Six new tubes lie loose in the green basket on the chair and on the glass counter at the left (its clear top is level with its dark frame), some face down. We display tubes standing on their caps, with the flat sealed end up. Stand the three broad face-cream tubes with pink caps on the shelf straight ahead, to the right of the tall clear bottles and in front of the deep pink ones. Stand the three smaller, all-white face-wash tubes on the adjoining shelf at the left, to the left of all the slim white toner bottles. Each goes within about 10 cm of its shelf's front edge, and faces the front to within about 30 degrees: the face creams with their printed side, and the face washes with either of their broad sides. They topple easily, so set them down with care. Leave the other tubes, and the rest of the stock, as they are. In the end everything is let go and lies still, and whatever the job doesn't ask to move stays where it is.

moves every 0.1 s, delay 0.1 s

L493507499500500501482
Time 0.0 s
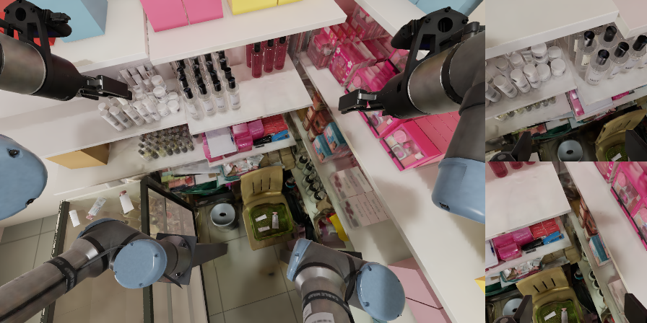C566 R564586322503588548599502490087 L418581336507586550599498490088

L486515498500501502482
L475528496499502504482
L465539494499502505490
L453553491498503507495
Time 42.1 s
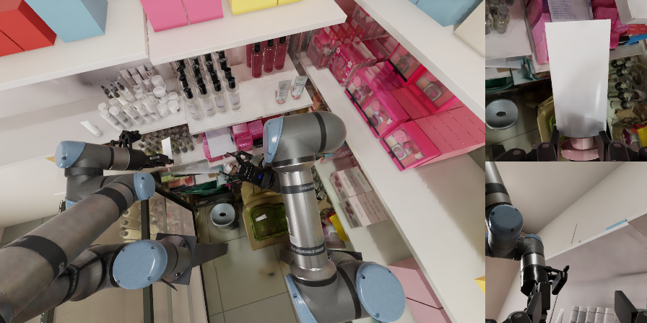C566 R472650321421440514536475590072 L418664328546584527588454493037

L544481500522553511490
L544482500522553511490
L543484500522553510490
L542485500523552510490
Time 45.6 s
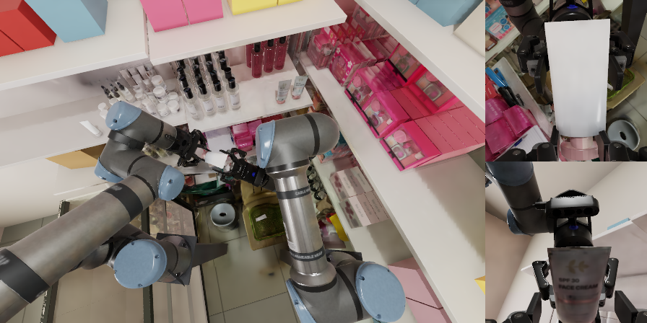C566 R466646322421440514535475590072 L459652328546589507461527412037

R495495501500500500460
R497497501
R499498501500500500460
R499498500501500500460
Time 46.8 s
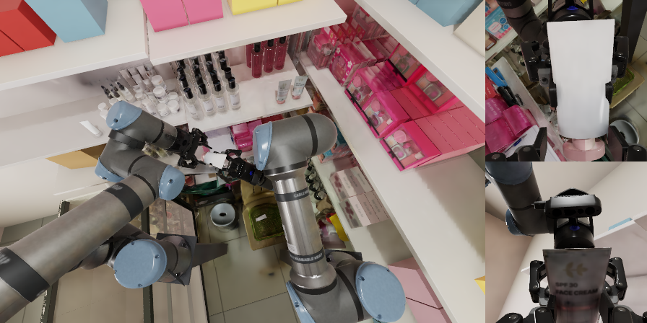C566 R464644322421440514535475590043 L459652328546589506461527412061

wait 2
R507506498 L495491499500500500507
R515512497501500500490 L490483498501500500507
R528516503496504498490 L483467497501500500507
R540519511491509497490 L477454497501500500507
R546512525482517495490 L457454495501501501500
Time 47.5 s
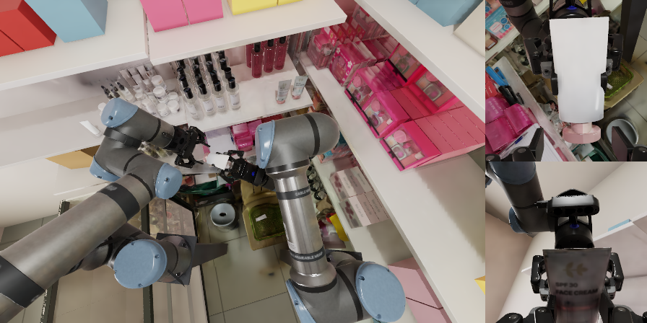C566 R467646322421440515536475590043 L457648327545589507461527412068

R549504537475523493490 L439458493502502503500
R548494550468529491490 L419477490503504505500
R548487558464532489490 L405495488503505507500
R548484564462534487490 L398512486504506508483
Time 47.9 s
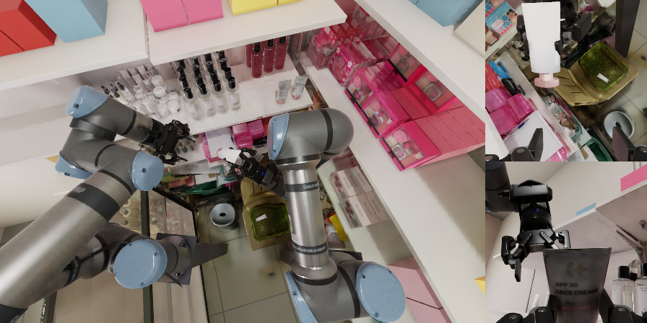C566 R478647330423449538550490586043 L444639326543590507459527413068

R549484566461535485490 L394525485504506509483
R550485565462535484490 L393533484504507510483
R552487563462535482490 L392538483504507510490
R552490559464534482490 L392542481503507511500
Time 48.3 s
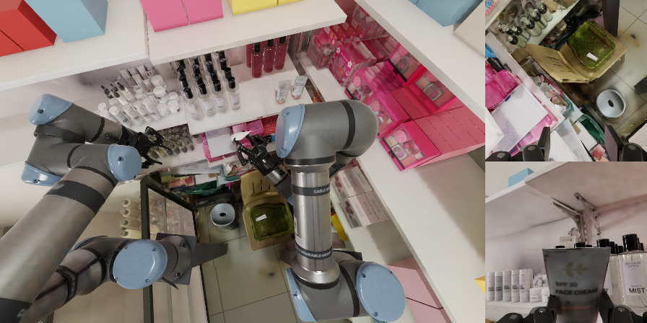C566 R490641347435474572573508568043 L419643324537592509453527416053

R552493554466532482490 L393543479503507511500
R551496550468530482490 L393544478503507511500
R551497547470528482490 L393544477503508510500
R550499548471527482490 L393544476503508510500
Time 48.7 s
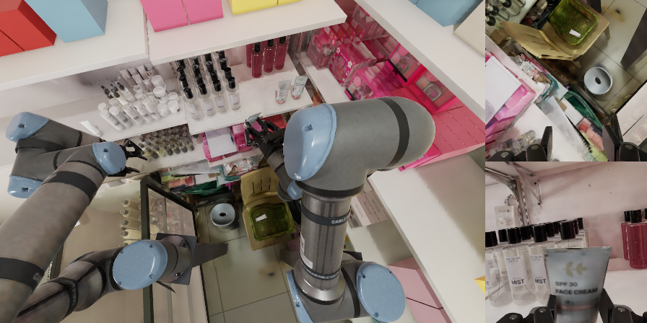C566 R502638361457506590590513542043 L393653320529595509446524420051

R549500550472526482490 L393543475503508510500
R542504559475523483490 L393542475504508510500
R535508567477520485490 L393542473504508510500
R522510568484514489490 L394542472504509511500
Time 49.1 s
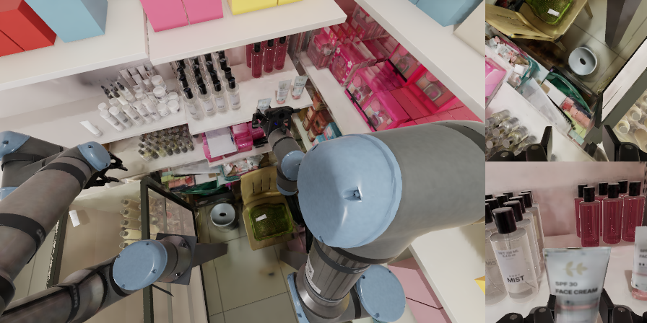C566 R515639376482535592598505517043 L364665314521597511438521425051

R510512567490508493490 L394541472504509511500
R503511558495504496490 L394541471504509511500
R499512549497502498490 L394541471504509511500
R498509534 L394541470504509511500
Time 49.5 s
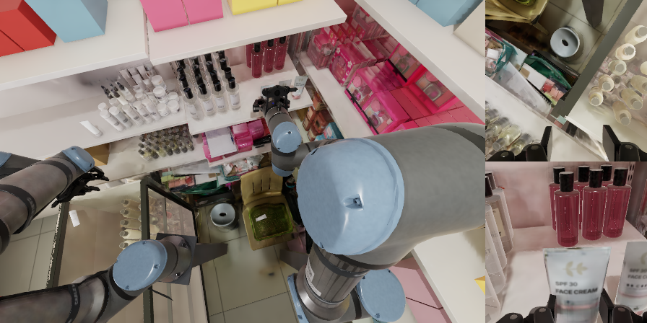C566 R517641390491543590599501510043 L341674308514598513432518429051

R499507521 L394542469504510511500
R500505512 L394542468504510512500
R501504506 L394542468505510512500
R501503503 L395542467505510512500
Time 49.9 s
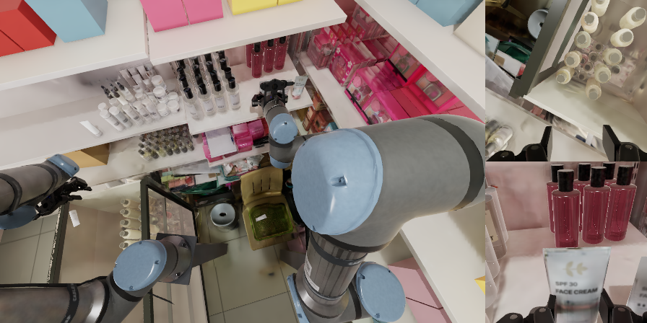C566 R517642396491543590600501509043 L316683301506599515425514436051

R501503502 L395543467505510513500
R501502501 L398542467505510513500
L401541468505510513500
L410537470504509512500
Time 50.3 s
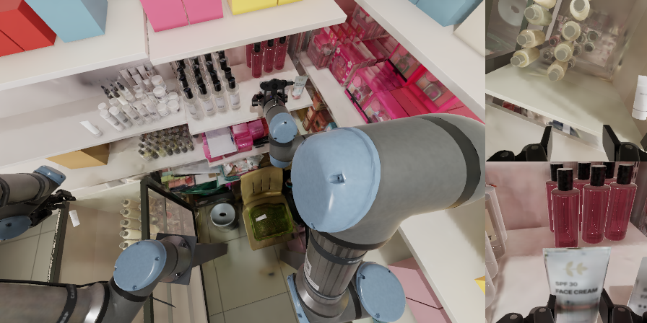C566 R517643397492544590600500509043 L291693294497598519419509443051

L419534473504508511500
L434528478503507509500
L446523481503506508500
L464516487502504505500
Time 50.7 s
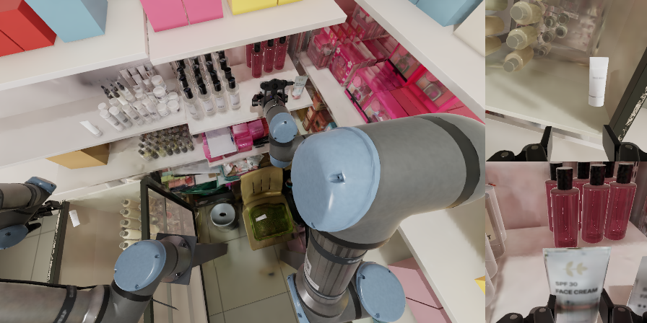C566 R517643397492544589600500509043 L270702288489597523414503449051

L478510492502502504500
L488505495
L494503498
L497501499
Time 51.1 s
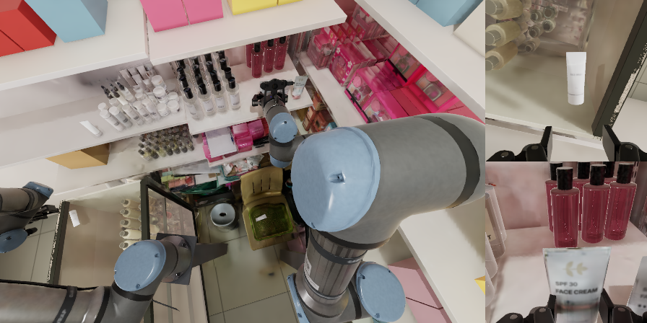C566 R517643397492544589600500509043 L264705285486596525413500451051

hold
hold
hold
hold
